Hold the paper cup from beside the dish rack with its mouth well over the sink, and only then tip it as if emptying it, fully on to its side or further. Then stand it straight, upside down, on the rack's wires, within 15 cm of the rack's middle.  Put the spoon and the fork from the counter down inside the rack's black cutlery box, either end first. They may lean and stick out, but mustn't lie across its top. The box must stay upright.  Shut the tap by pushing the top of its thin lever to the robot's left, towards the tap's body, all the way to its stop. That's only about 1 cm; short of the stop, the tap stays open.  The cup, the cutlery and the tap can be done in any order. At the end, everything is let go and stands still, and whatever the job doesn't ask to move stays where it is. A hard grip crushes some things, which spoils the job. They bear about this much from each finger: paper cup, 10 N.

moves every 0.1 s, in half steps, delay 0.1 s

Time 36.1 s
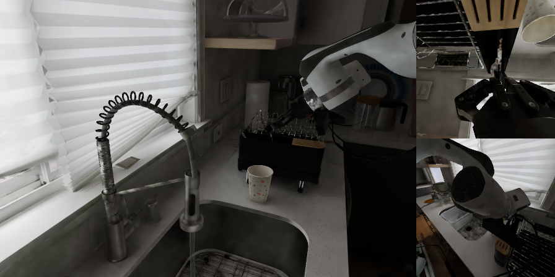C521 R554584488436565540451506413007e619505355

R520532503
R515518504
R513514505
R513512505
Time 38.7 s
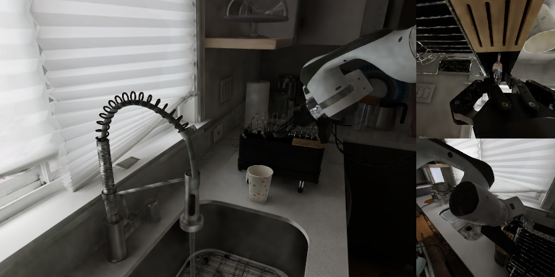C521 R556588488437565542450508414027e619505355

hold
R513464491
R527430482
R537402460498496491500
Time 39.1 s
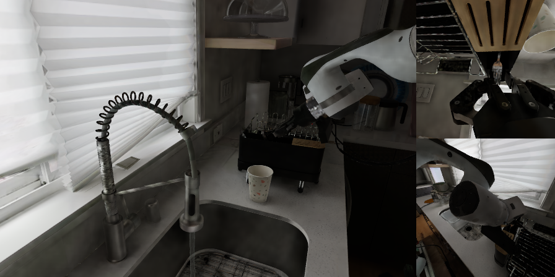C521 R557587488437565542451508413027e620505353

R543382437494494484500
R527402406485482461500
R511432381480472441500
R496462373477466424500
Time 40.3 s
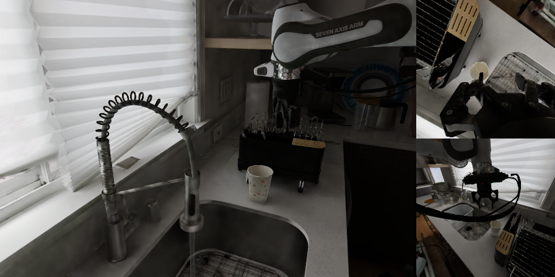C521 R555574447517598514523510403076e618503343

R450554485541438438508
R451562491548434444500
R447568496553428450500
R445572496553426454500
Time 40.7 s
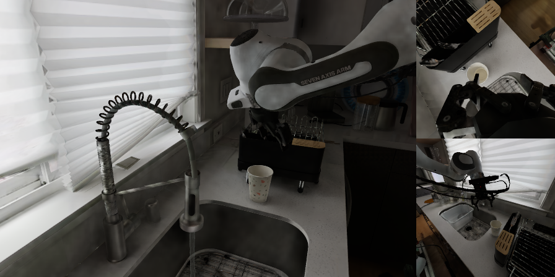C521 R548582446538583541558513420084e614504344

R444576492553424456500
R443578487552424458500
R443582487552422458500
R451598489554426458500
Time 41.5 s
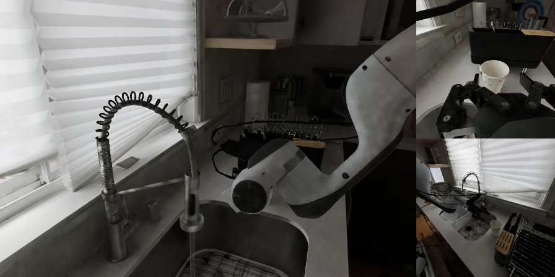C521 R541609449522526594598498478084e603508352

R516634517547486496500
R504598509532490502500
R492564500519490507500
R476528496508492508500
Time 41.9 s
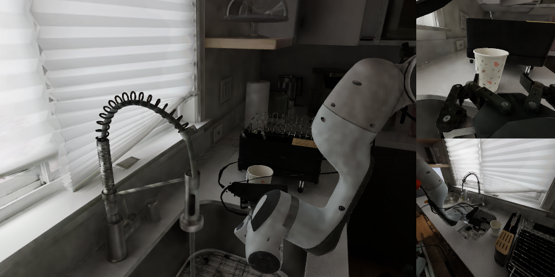C521 R547625452519506598598495481084e593516364

R471502492503492511500
R473492491501492511500
R478496490501492511500
R484498490500494508500
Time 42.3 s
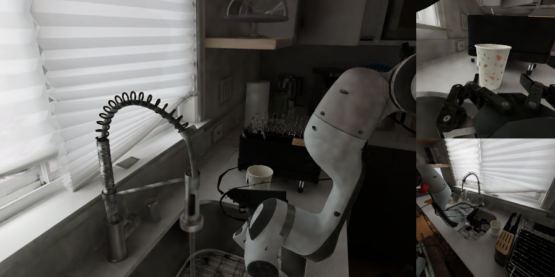C521 R544626452518505598598498482084e590519367

R492500492498496506500
R497500495
hold
hold
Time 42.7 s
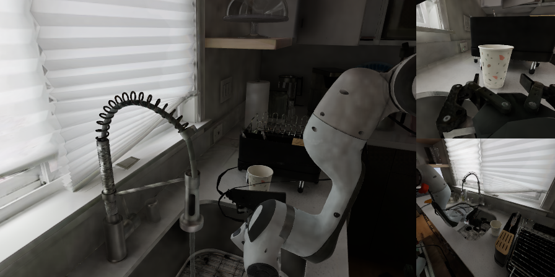C521 R543625451516505599599500484084e590519366

R504500499
R506500500
R506500500
R504500499
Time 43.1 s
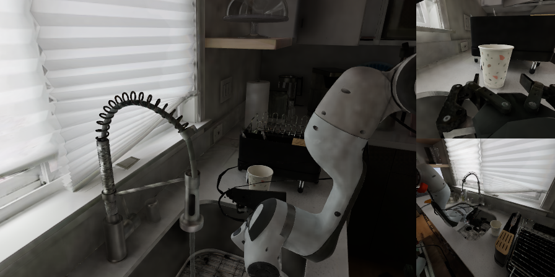C521 R543625451516506599599500484084e590518366

hold
hold
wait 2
R499508520
R498516539
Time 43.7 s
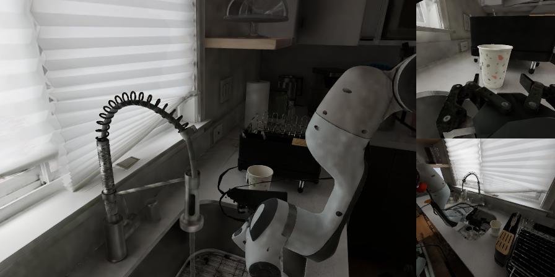C521 R543625451515506599599500485084e591518366

R498518553
R498522562
R496524563
R496524561
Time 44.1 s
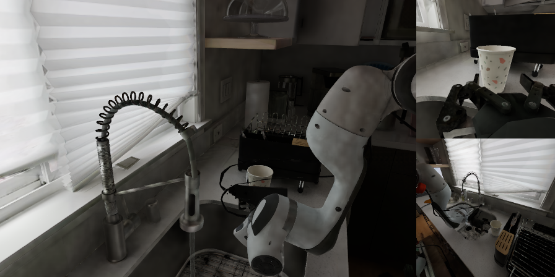C521 R545625458515505599599500485084e591519368

R495524559
R495522559
R492522546
R492520531
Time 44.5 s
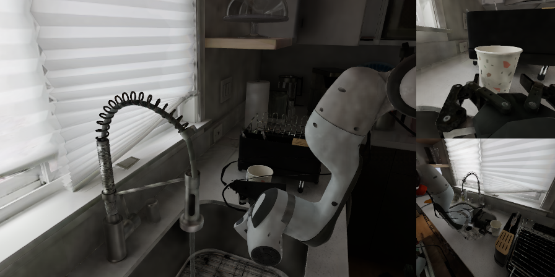C521 R546626465515506599599501485084e592520370

R489520518
R489518512
R489516510
R489516510
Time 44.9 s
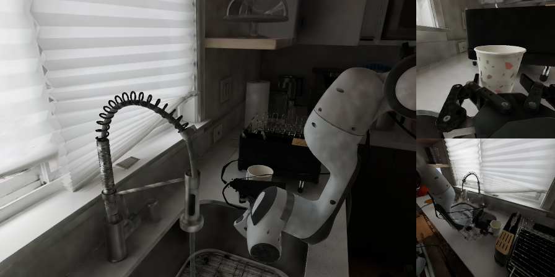C521 R546627466515506599599501485084e591521372

R489516510
R492512506
R495506505
hold
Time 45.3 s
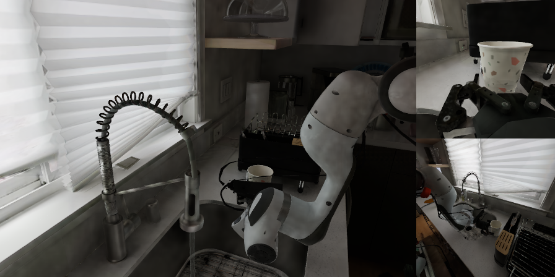C521 R544629467515507599599501485084e590522373

R502494499
R505492497
R505492497
R505492497
R505494497
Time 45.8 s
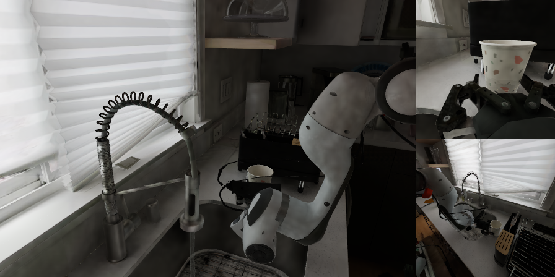C521 R544629468516506599599500484084e590523374

R503496497
R503496495
R503496495
R503498495
R503498495500500500492
R503498495500500500492
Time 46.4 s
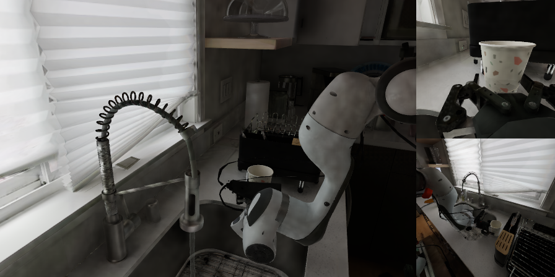C521 R544629468516506599599500484082e590523373

R501496496500500500494
R501496496
R501496498
R499496498
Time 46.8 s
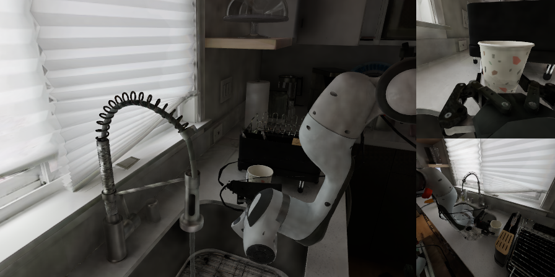C521 R545629468516506599599500484075e590523373

hold
hold
hold
hold
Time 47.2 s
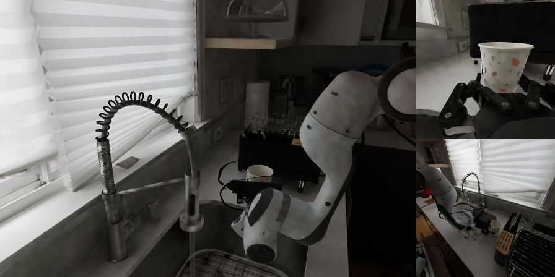C521 R544628467516505599599500484075e591522372

R502484501
R502464501
R502432501
R501408498
R498396477
R498392454498500499500
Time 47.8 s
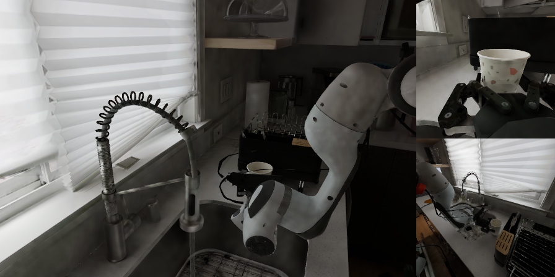C521 R544618468517504599599500483075e594517367

R494414414498502499500
R489440383498504499500
R488462365
R488468358501506498500
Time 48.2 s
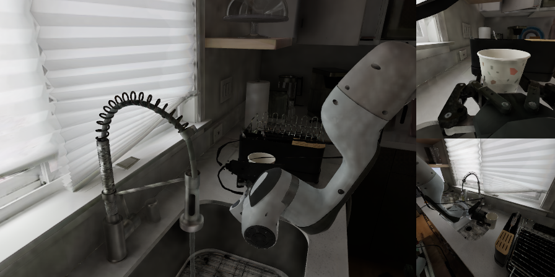C521 R542608453519506598598501481075e598511357

R491470361501506496500
R490468365501508496500
R490468367502508499500
R487466368502508499500
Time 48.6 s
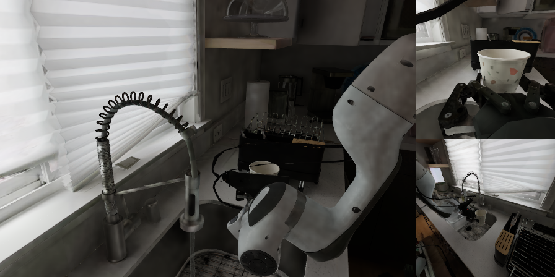C521 R541605431522506597597500478075e599508348

R490472411
R494480453
R499486489
R502490507
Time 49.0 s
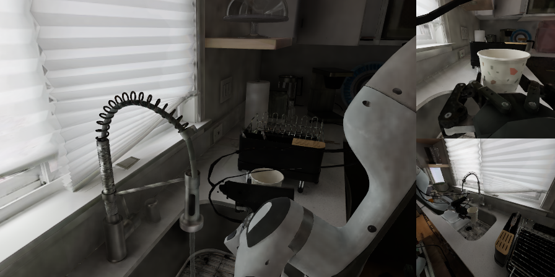C521 R540603419523506597597500477075e600508343

R500490508
R498490508
R498492508
R496494507
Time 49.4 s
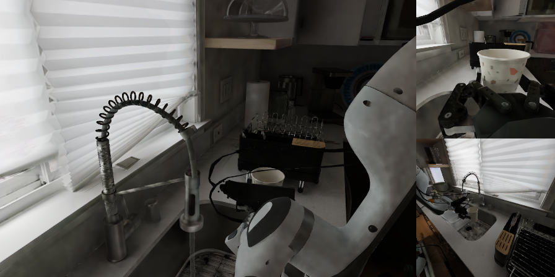C521 R540602420524505597597500476075e600507343

R495496505
R493498502
R494500500
R496502499
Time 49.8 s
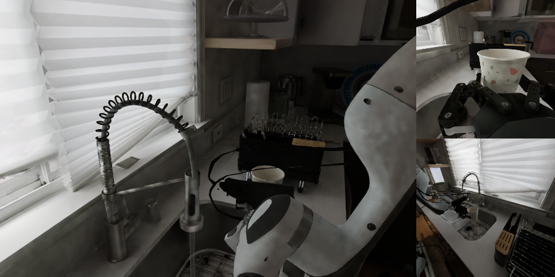C521 R540601420525505597597500475075e600507343

R496502499
R498504499
R498504499
R498504499
R498504499
R498504499
R498504499
R498504499
R498504499
R498504499508498533500
R498502499516498564500
R498502499524498591500
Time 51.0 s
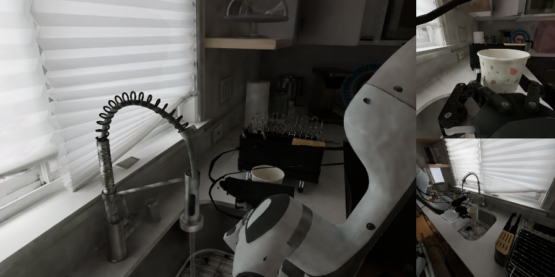C521 R540601420525505597596511475075e600507343

R498502499526498604500
R498502499527496610500
R498502499528494613500
R498502499530494613500
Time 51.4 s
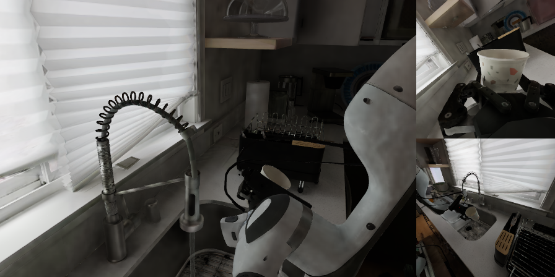C521 R539602420524505597577560478075e600507343

R500500500532494614500
R500498500533494612500
R500498500533494612500
R500498500533494612500
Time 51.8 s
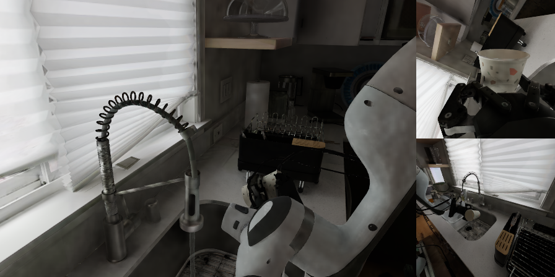C521 R539602420522504597532594489075e600507343

R502498501533494612500
R502496501535496611500
R504496501535496611500
R502498501527496579500
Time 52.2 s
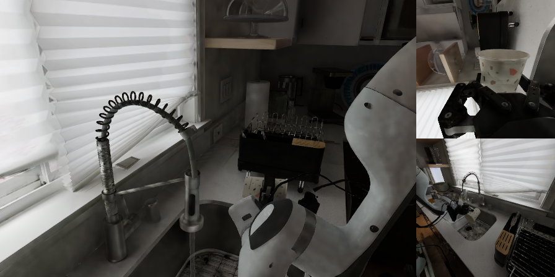C521 R539602420521502598477597504075e600508343

R502498501519496546500
R501496502511496521500
R499494502510496511500
R518508540507500506500
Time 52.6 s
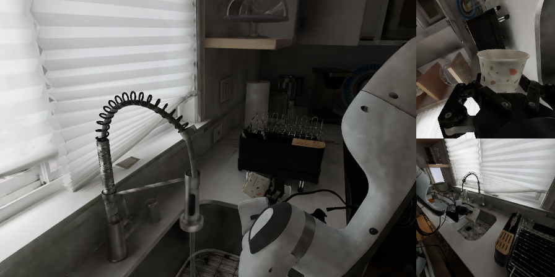C521 R539602420522501598459591509075e599508345

R538520576507506504500
R556536608506512502500
R565548623502514501500
R564556626500516500500
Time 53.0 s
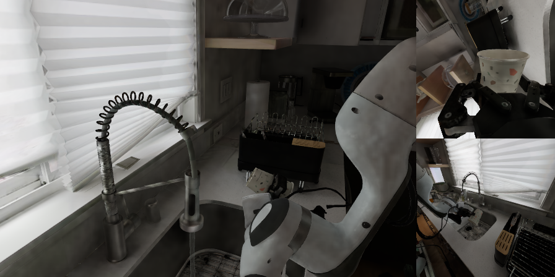C521 R547604432527497596459590514075e597510349

R560558627498516501500
R551558621499514504500
R545560613500510508500
R533564594501506513500
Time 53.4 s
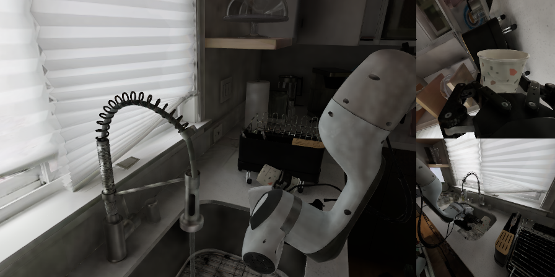C521 R556611449535496594460590519075e594514358

R523568576502502515500
R510552548514500541500
R501536529524498564500
R494520515534498581500
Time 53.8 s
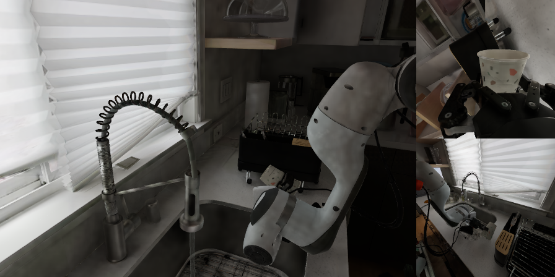C521 R560618458538497593447581525075e591518365

R494508509539496589500
R497502505541498589500
R499502504542498592500
R499502502542500592500
